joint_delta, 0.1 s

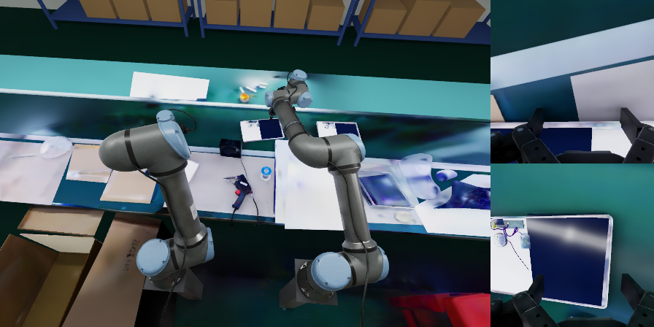R joints -75 -151 -38 -80 103 2, 850 -150 62, -5 23 -97, 20 -95 -23, 88. L joints -68 -117 -109 -44 90 33, 575 390 2, 0 -1 -100, -21 -98 0, 87. Camera -186 -10 1079, 57 2 -82, 7 -100 2

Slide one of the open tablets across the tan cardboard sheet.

L507516475510500513501
